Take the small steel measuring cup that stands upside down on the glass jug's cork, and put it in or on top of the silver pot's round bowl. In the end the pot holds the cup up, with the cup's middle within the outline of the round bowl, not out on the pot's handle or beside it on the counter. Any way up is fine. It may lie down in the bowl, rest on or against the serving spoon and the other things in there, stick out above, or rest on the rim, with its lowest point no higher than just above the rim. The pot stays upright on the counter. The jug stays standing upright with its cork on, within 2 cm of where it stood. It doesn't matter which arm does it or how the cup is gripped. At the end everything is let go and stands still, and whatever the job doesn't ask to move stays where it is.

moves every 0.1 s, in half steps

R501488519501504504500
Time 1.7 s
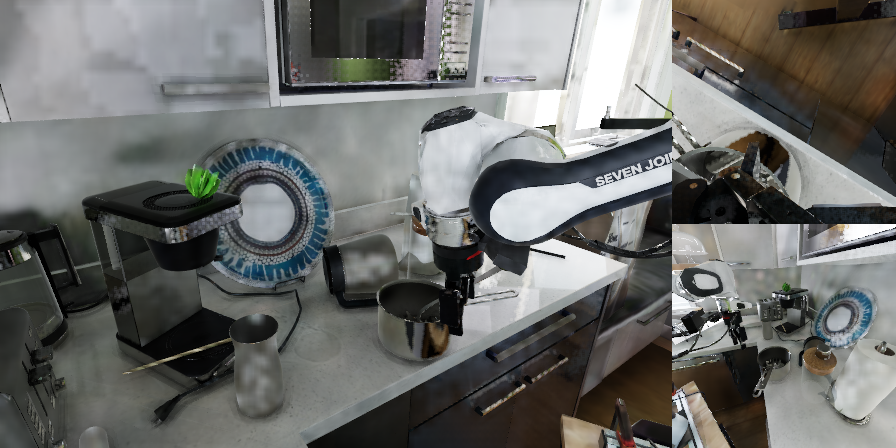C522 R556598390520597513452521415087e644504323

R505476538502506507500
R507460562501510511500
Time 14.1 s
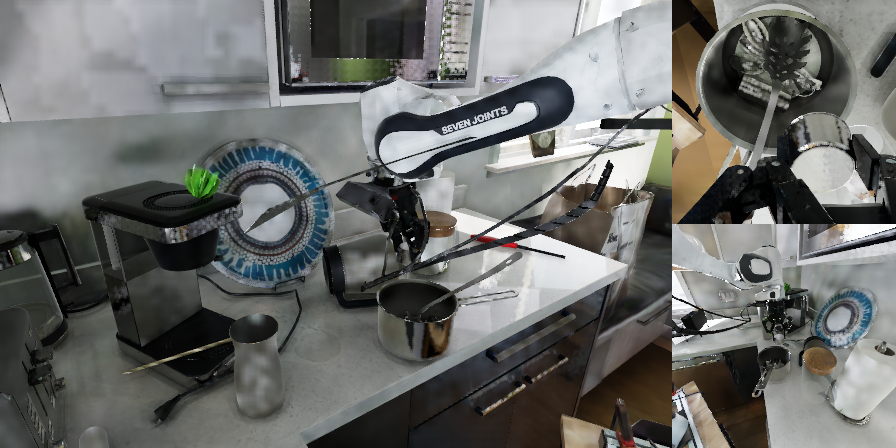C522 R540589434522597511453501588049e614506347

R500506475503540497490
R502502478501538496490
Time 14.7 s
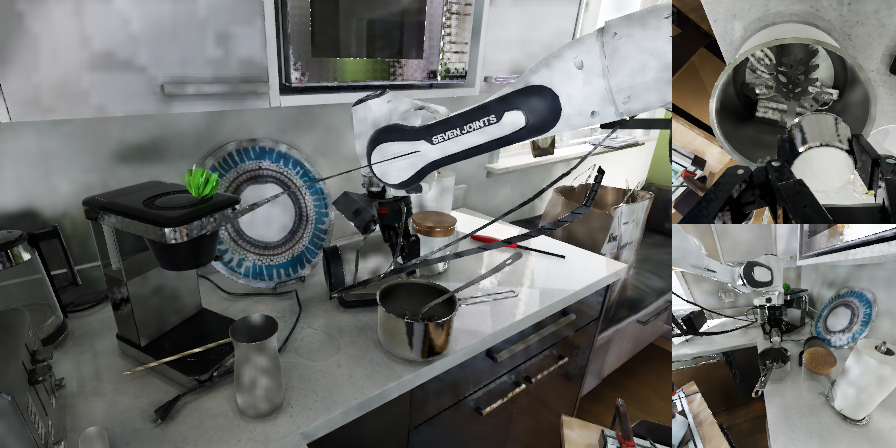C522 R538594430524597506472501596049e611506348

R502494484501530496490
R502494484501530496490
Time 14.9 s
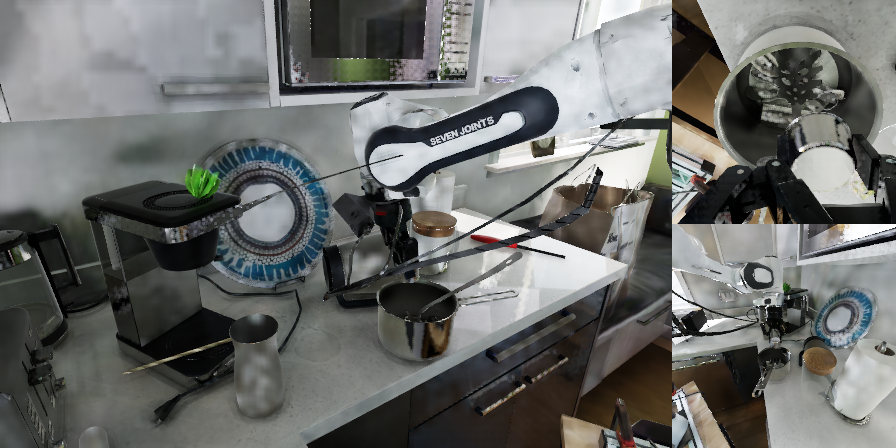C522 R538595429524597505476501597049e611507348

R502492486501530496490
R503486488501524496490
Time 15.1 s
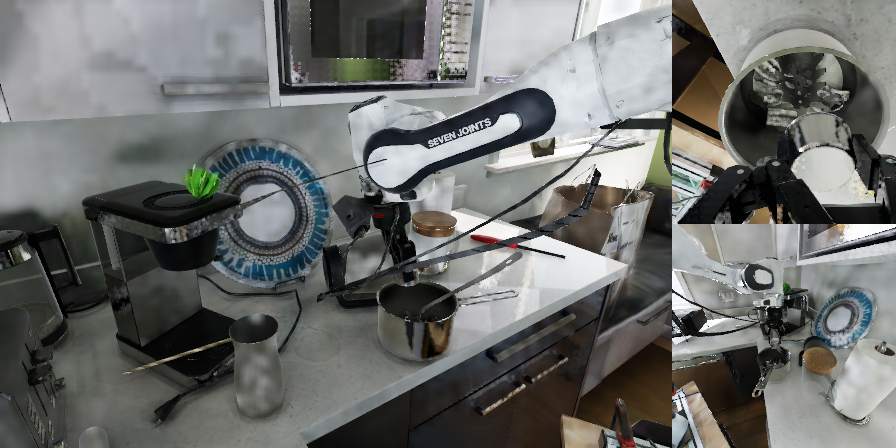C522 R538597428525597504482501598049e610507349

R504482493503516497490
R505478495502512499490
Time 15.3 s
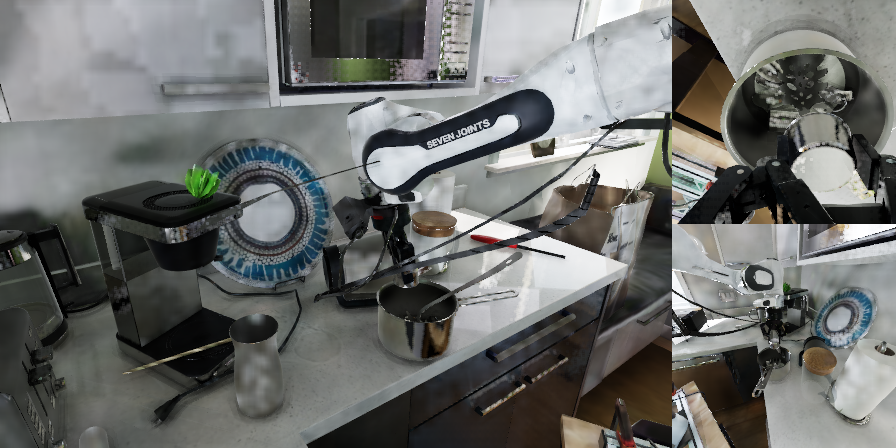C522 R538597427525597503485501599049e610507349

R505476497502510499490
R505476497501510498490
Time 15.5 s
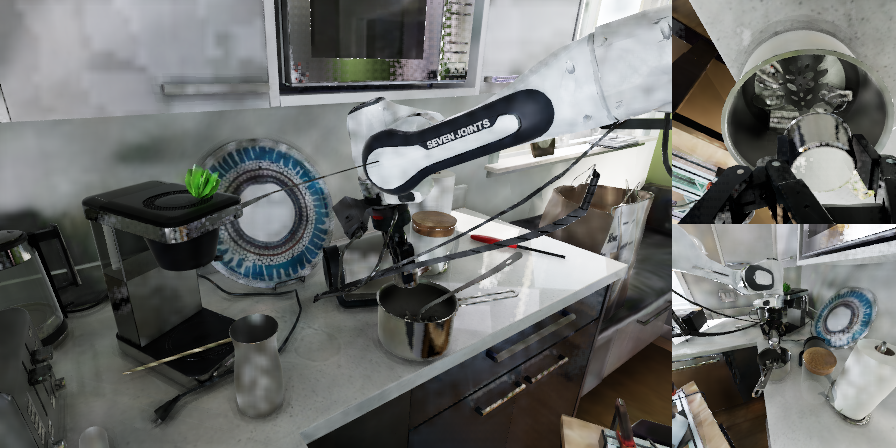C522 R538597427525597503485501599049e610507349

R505476497501510498490
R504478499501508498490
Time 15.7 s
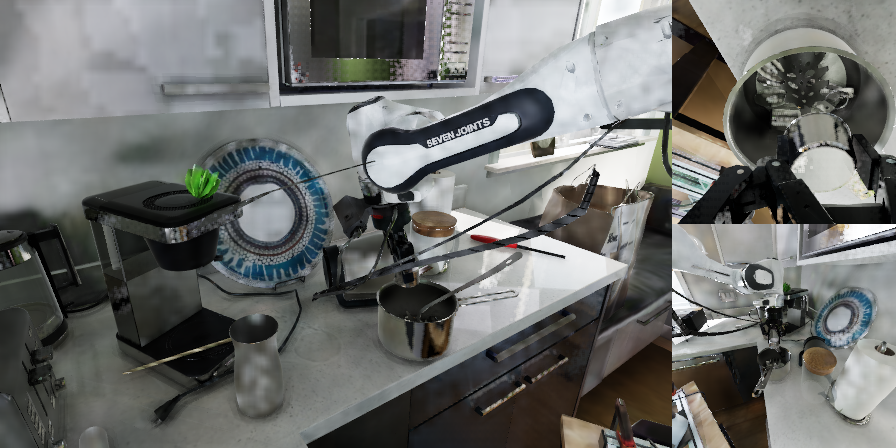C522 R538596427526597503487501599049e610507349

R502480499
R502488499
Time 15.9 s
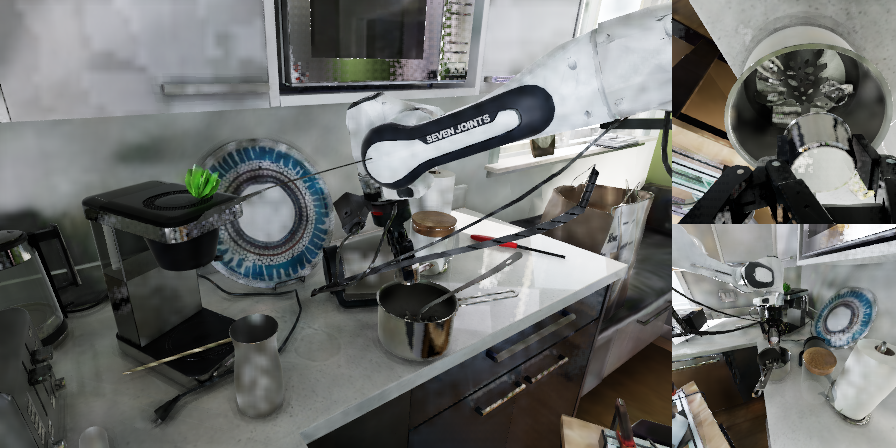C522 R538595427526597502489501599049e610507349

R502494499
hold
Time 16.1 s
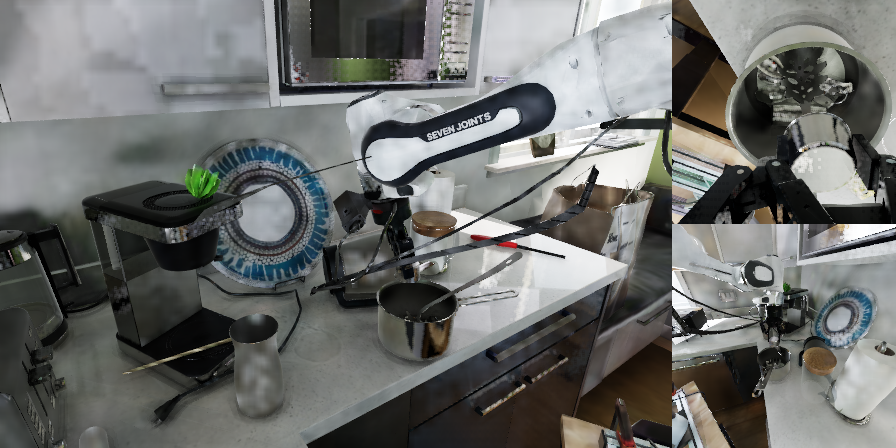C522 R538594427526597502489500599049e610507349

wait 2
R495528503
R488556505
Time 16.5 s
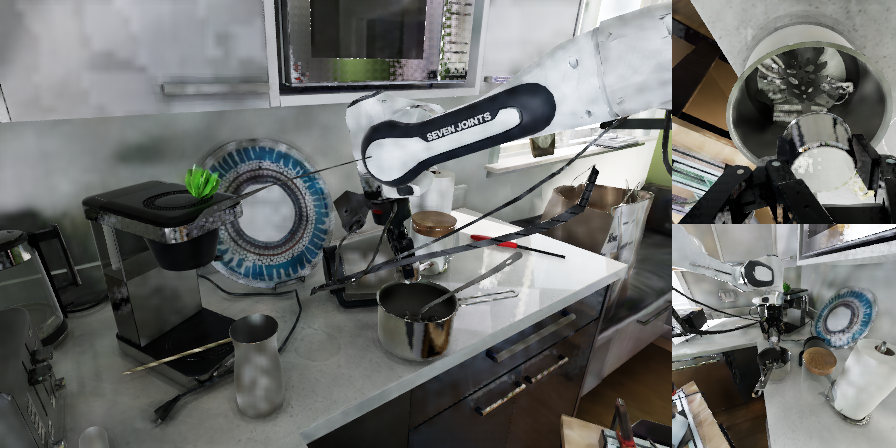C522 R538595427526596502489501599049e610507349

R486584507
R485598511
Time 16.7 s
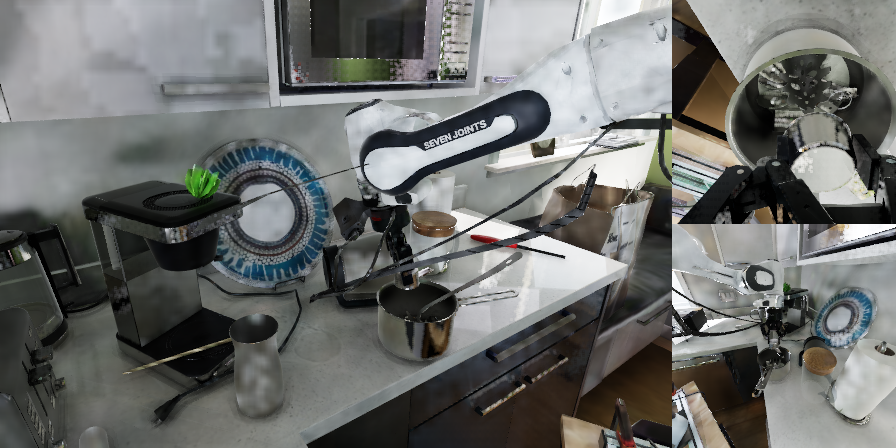C522 R538599427527596502489501599049e609507350

R487584509
R492574508
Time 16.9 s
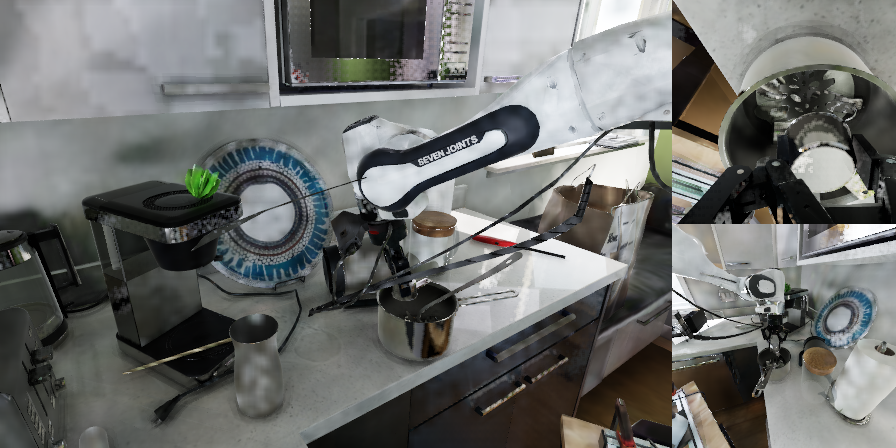C522 R537606427527596501489502599049e607508351

R492560506
R494552507
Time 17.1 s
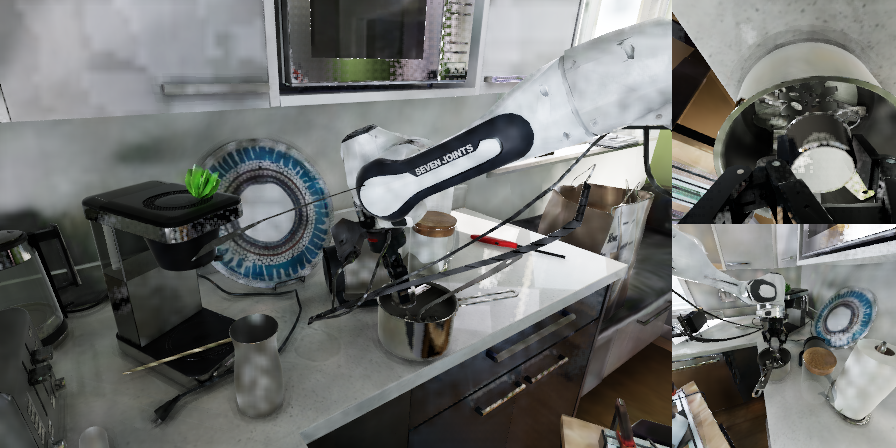C522 R537609427527596501490502599049e606509351

R497548505
R497542505
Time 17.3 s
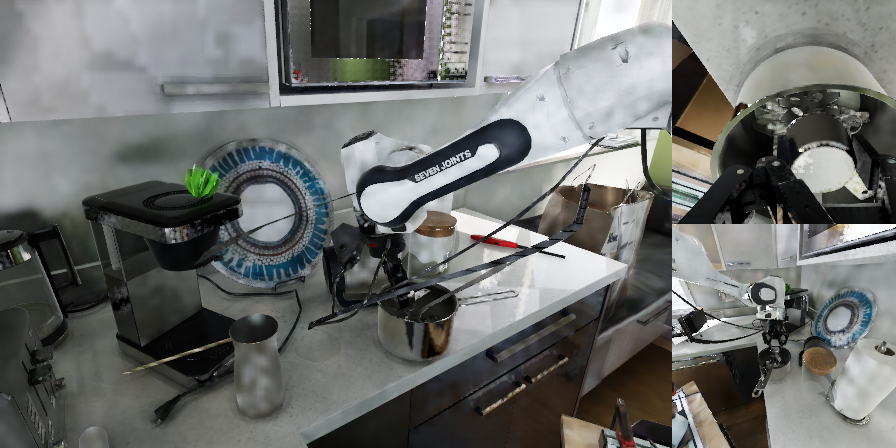C522 R537612427527596501490502599049e605509352

R496534507
R496530507
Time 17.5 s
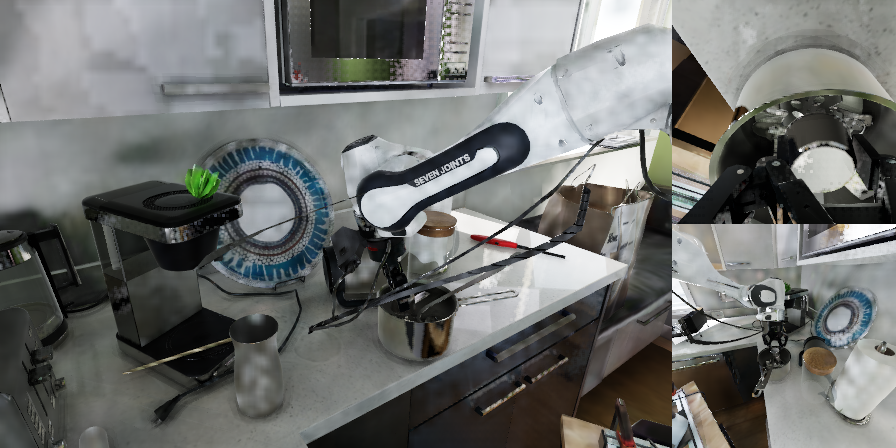C522 R537613426527596501490502599049e605509352

R496530507
R496532507
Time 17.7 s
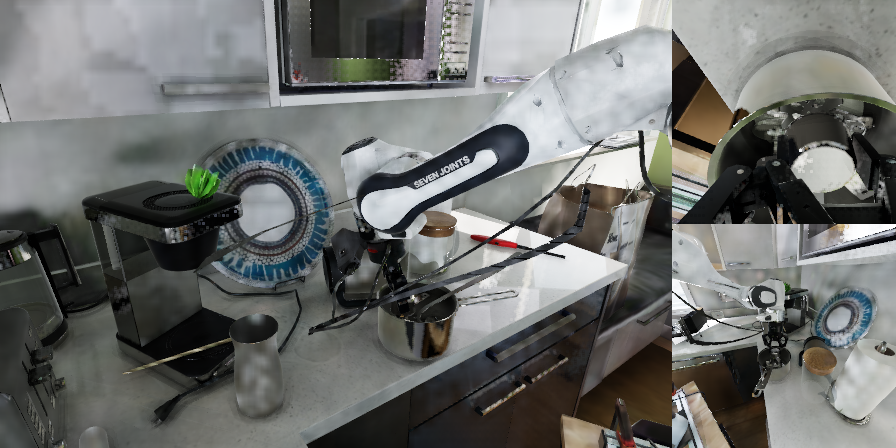C522 R537614426527596501490502599049e605509352

R498534508
R498534508
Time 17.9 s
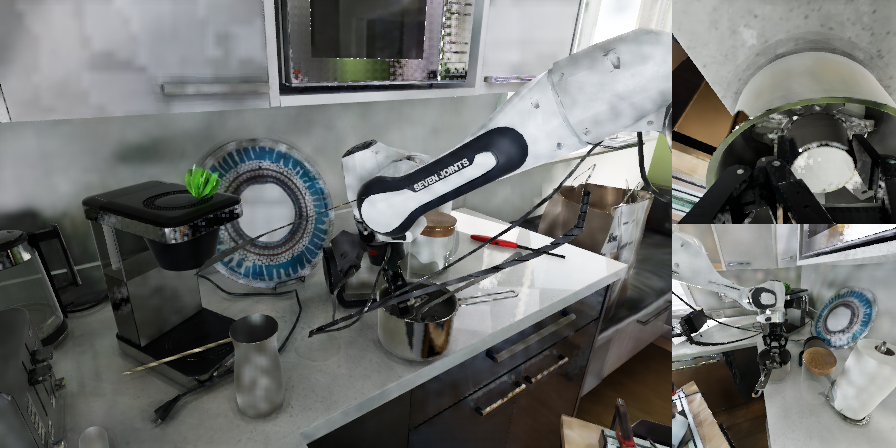C522 R537616426527596501490502599049e605509352

R498528508
R496522507
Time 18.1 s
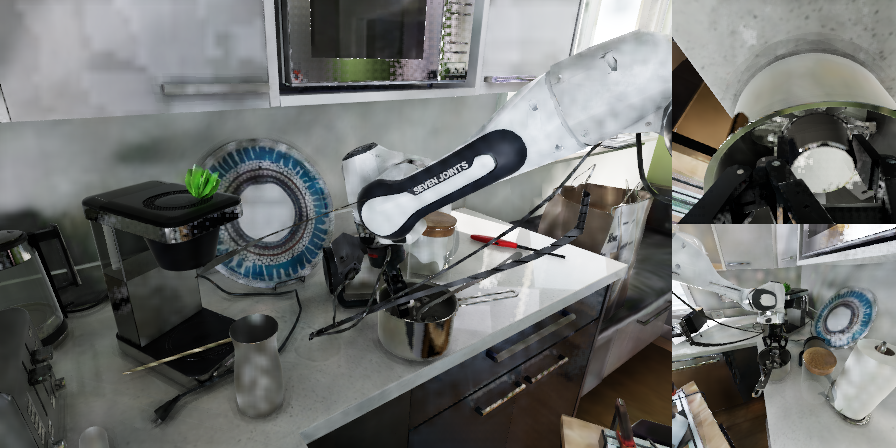C522 R537617426527596501490502599049e604510353

R496518507
R496516507
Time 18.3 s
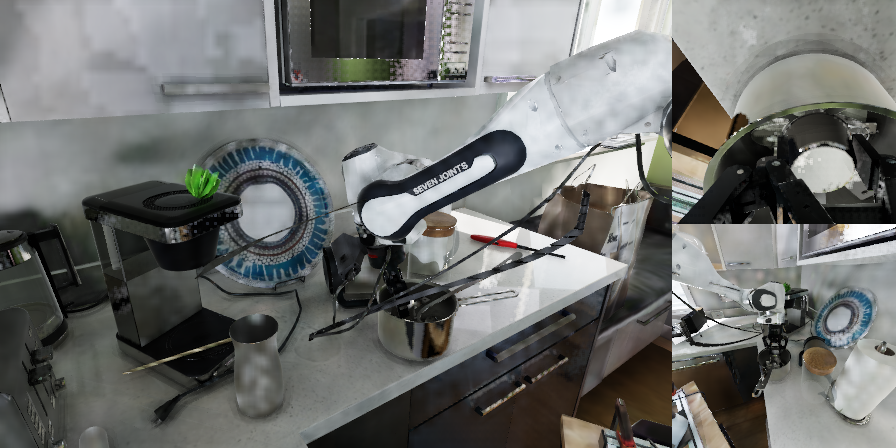C522 R537617426527596501490502599049e604510353

R496514507
R496514507
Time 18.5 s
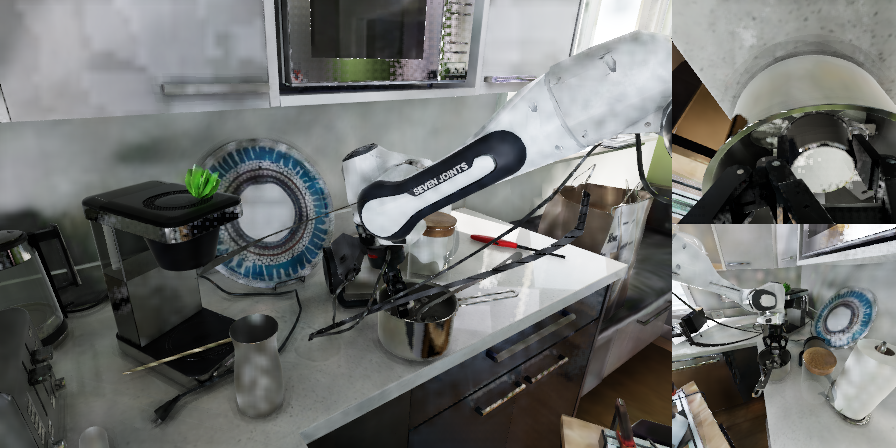C522 R537617427527596502490501599049e604510353

R498514506
R499510504
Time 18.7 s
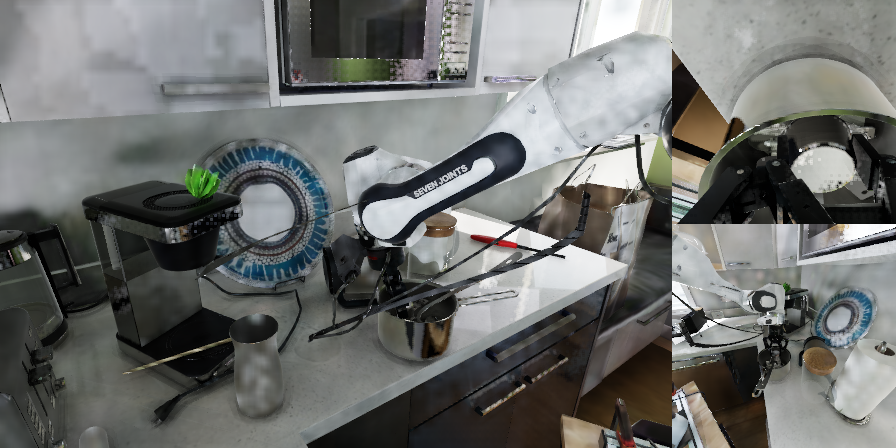C522 R536618427526597502489501599049e604510353

R499506504
hold
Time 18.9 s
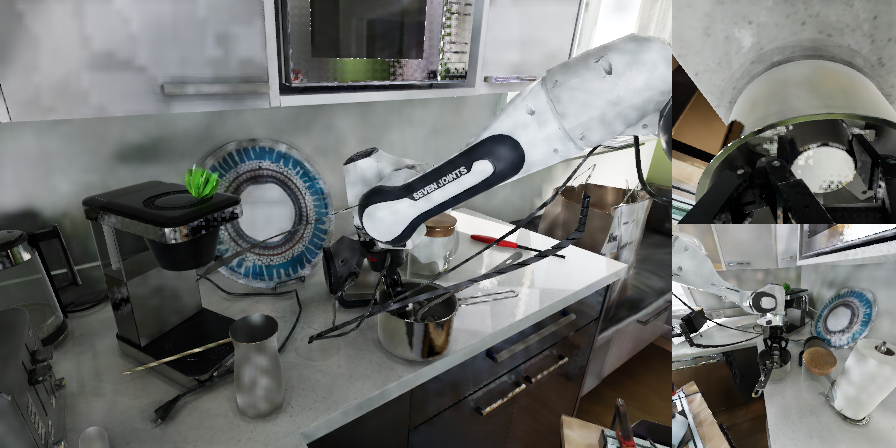C522 R536619427526597502489501599049e604510353

hold
hold
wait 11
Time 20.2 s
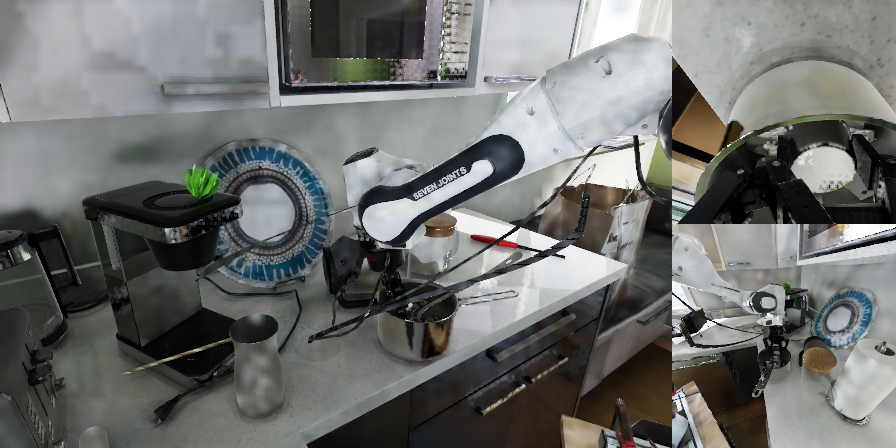C522 R536619427526597502489501599049e604510353

R502498501500498500515
R502498501500498500515
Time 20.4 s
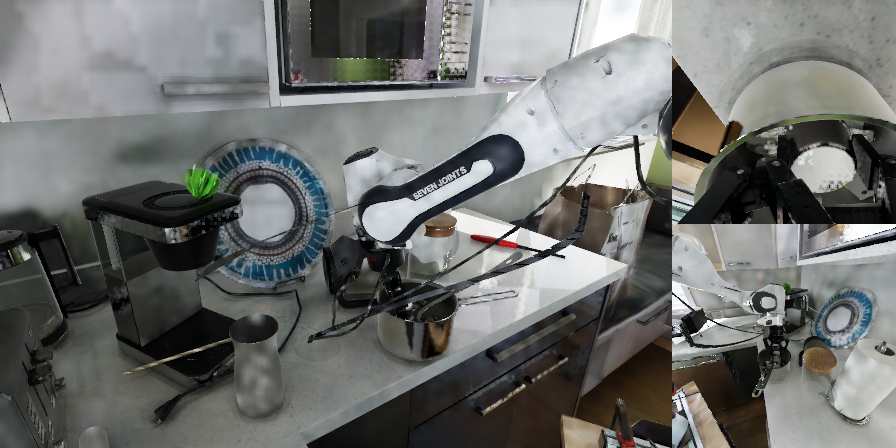C522 R536619427526597502489500599051e604510353

R502498501500498500515
R502498501500498500510
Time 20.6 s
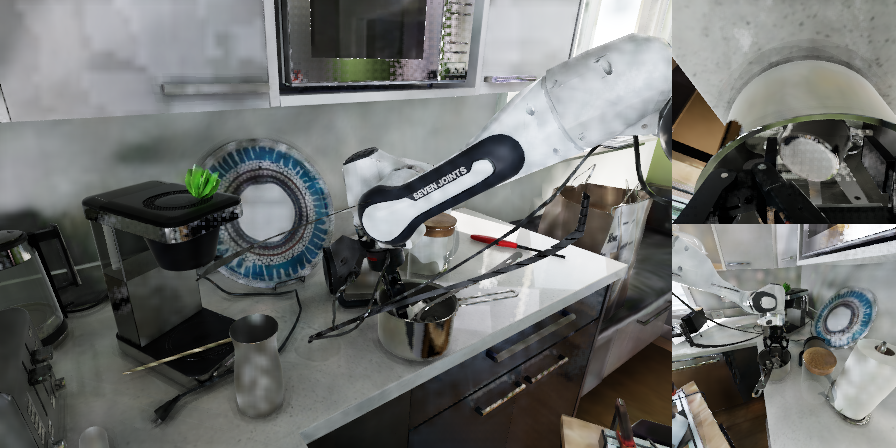C522 R536619427526597503489500599063e604510353

hold
hold
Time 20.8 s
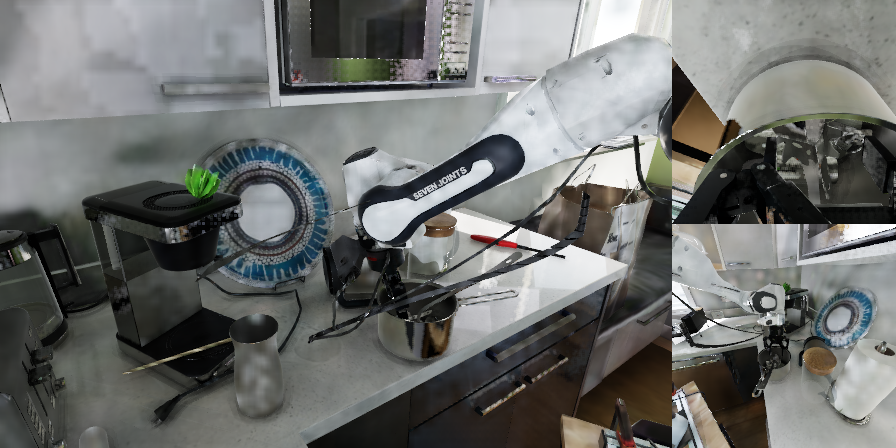C522 R536619428526597503489500599064e604510353

hold
hold
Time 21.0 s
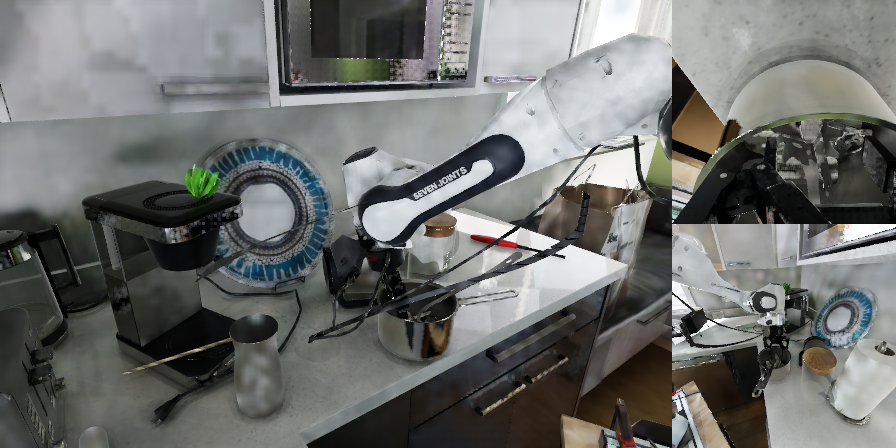C522 R536619428526597503489500599064e604510353

hold
hold
